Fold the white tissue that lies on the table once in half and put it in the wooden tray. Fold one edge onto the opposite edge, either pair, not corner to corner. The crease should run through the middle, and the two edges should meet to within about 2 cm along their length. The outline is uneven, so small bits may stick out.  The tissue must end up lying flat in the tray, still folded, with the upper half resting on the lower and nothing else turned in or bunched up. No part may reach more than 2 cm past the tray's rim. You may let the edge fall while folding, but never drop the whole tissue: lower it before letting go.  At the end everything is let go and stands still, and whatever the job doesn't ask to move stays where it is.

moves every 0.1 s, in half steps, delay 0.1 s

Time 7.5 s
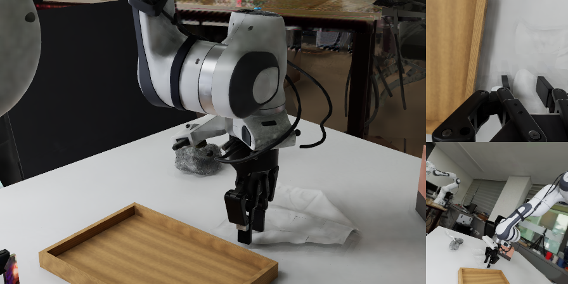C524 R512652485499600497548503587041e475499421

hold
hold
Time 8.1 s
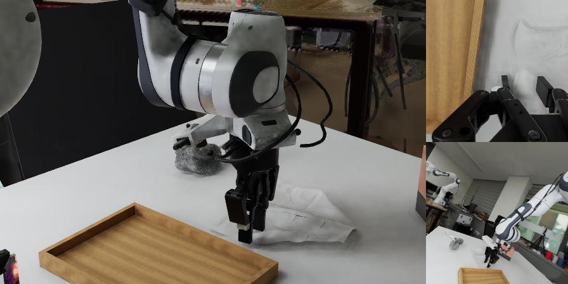C524 R512652485499600497548503588041e475499421

R499494497
R499494497500500500460
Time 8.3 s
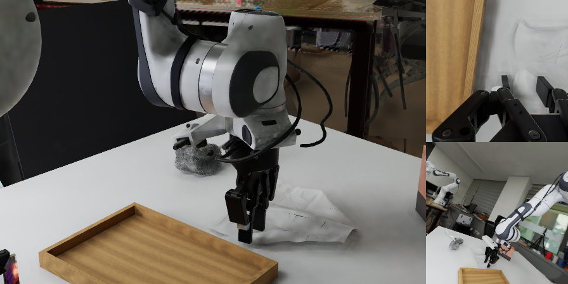C524 R512652485499600497548503588041e475499421

R499494497500500500460
R497494497500500500461
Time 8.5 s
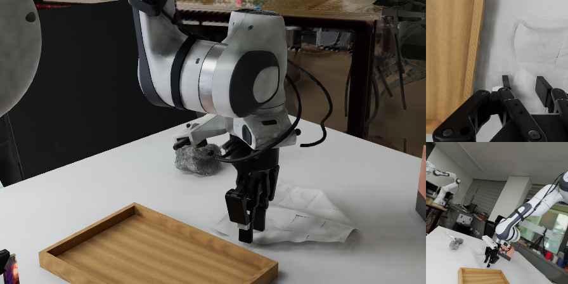C524 R513652485499600497548503588034e475499421

R495496496499500502472
R495498496499500502481
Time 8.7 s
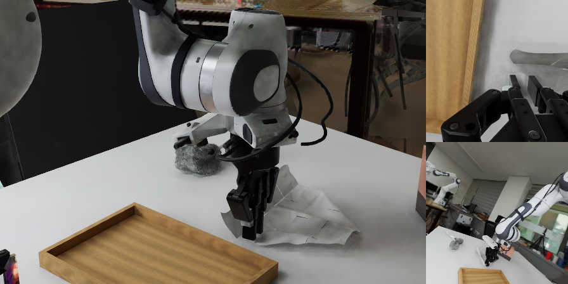C524 R513651485499600497548503588015e475499421

R496496499502500501491
R496496499502500501493
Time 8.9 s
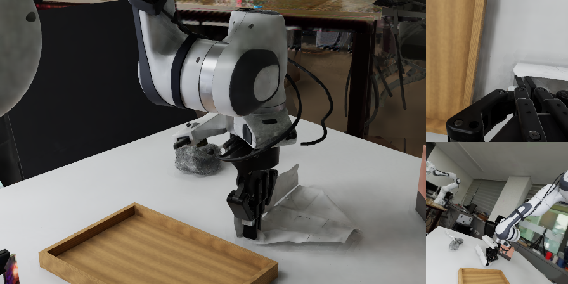C524 R513652485499600497548503588008e475499421

R498496499502500501493
R498496499502500501493
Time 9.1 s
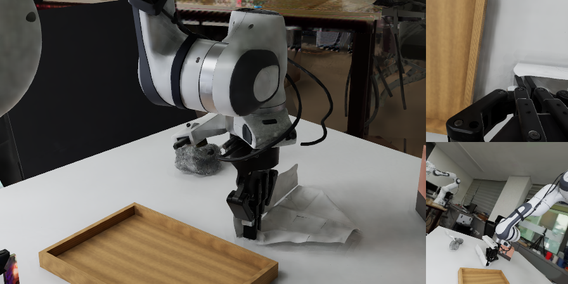C524 R512652485499600497548503588008e475499421

R497496501
R499496502
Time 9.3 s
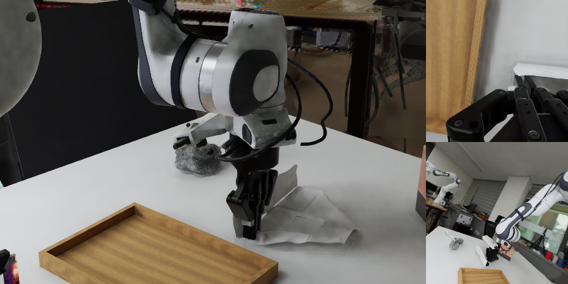C524 R512652485499600497548503587008e475499421

hold
hold
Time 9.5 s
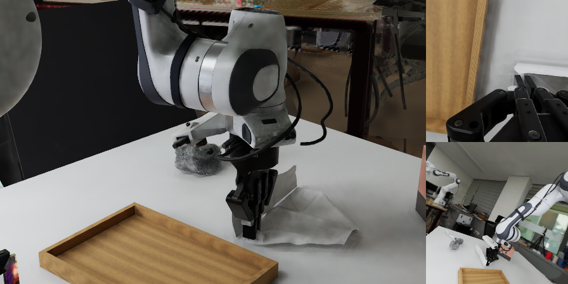C524 R512651485499600497549503587008e475498421

hold
hold
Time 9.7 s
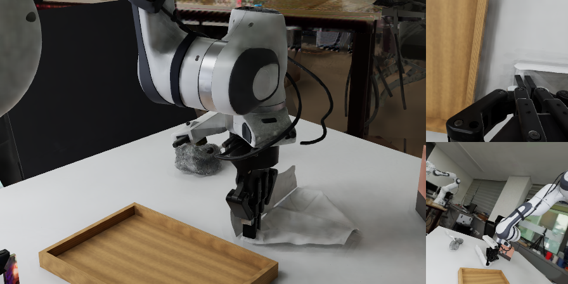C524 R512651485499600497549503587008e475498421

hold
hold
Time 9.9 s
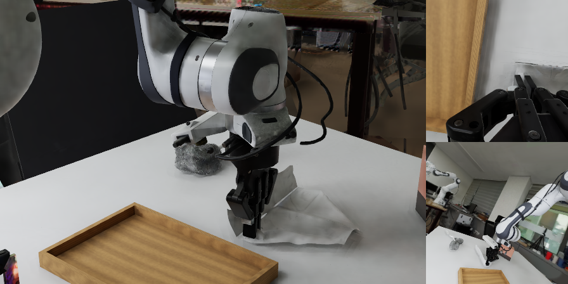C524 R512651485499600497548503588008e475498421

hold
hold
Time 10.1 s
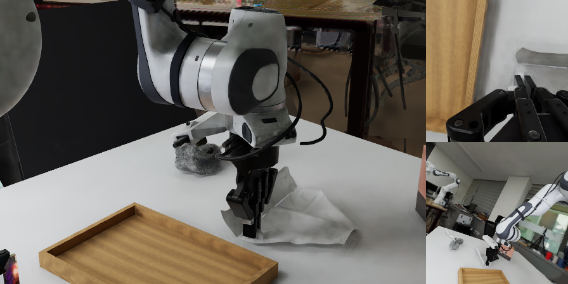C524 R512651485499600497548503588008e475498421

hold
hold
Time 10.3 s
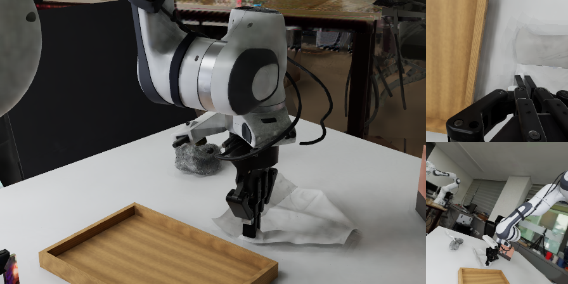C524 R512651485499600497548503588008e475498421

hold
hold
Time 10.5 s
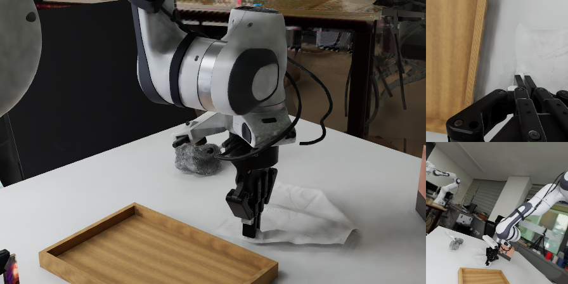C524 R512651485499600497548503588008e475498421

hold
hold
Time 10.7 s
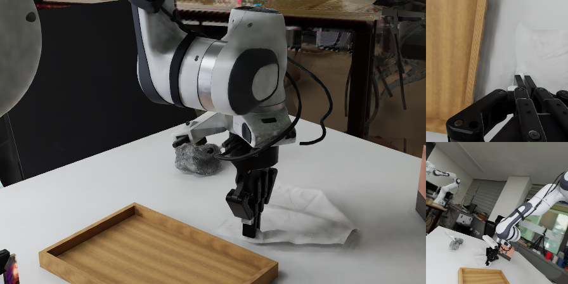C524 R512651485499600497548503588008e475498421

R494480498
R487460495503500499493
R472430496
R459406496503502499493
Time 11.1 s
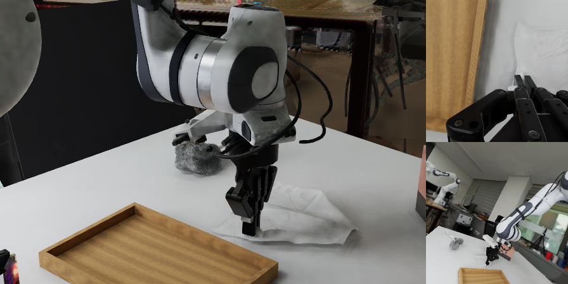C524 R512649485499600498548502588008e474496420

R437394498500504500493
R419390500496506500493
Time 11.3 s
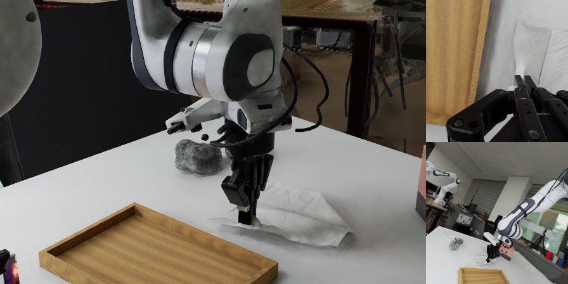C524 R510644486499600500548500588008e472492418

R403408492492508504493
R397426485490508503493
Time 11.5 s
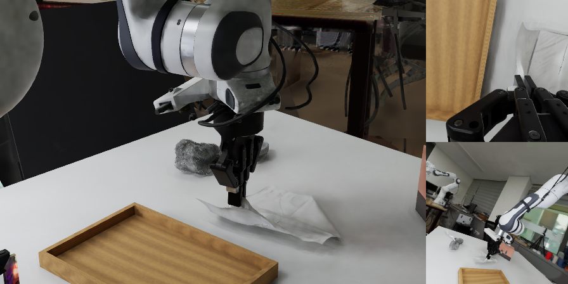C524 R504636487499600500548500588008e469487416

R410448478490508503493
R415466464489508502493
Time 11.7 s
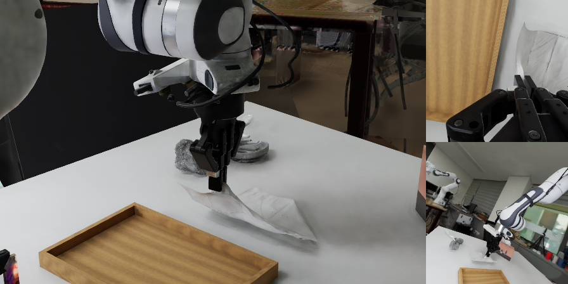C524 R497631488498600499548502587008e465482414

R417476454488508504493
R426482453489508502493
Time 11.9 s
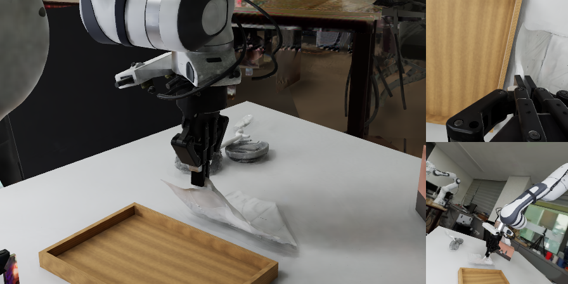C524 R491629486497600498549503587008e462480413

R426488445488508504493
R425492436488508504493
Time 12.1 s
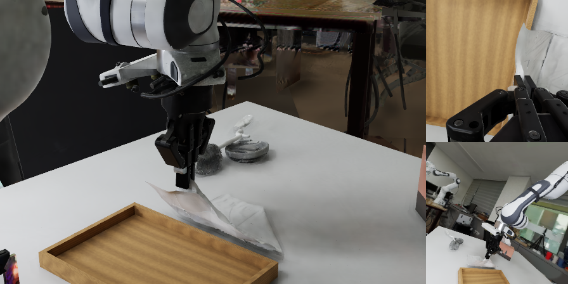C524 R485629483496600496549506587008e460478412

R434494437488508504493
R438502432489506502493
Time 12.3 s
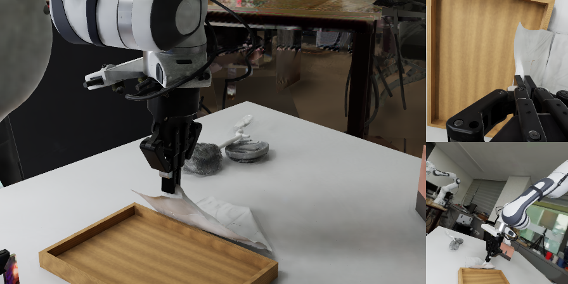C524 R480629479495600493550508586008e458476411

R441510429489506502493
R448512434490506503493
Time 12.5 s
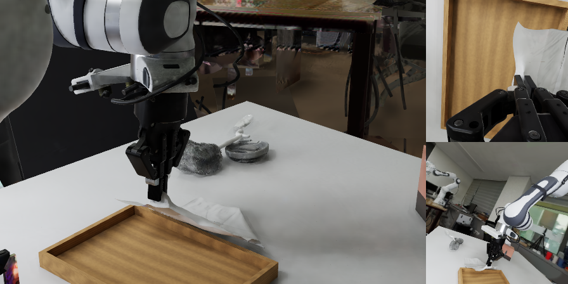C524 R475630474493599491550512586008e457475410

R448518434492506504493
R450522434493506502493
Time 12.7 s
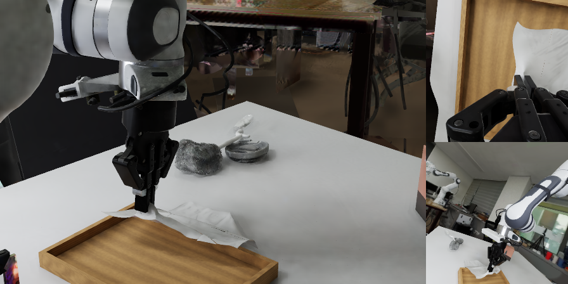C524 R471632469492599488550515585008e456475409

R454520440494504500493
R450522439494504500493
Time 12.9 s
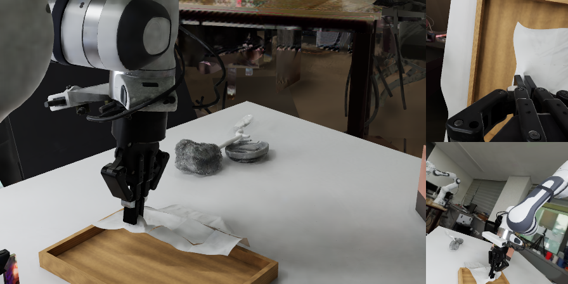C524 R468634463490599486550517585008e455474409

R446522439493504502493
R450518445495506502493
